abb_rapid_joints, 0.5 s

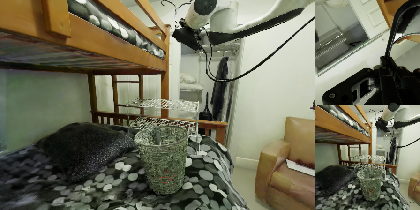R joints 9 -9 6 -98 -98 135 125, 680 50 840, 86 -51 11, 40 78 49, 7. Camera 40 575 558, 87 -45 -20, -46 -89 0
MoveAbsJ [8.7,-9.4,6.1,-97.5,-98.1,134.6,124.6], vmax, fine, tool0;
g_MoveTo 6.7;

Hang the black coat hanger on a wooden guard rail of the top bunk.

MoveAbsJ [11.8,3.3,10.9,-82.1,-106.8,124.6,128.0], vmax, fine, tool0;
g_MoveTo 0.4;
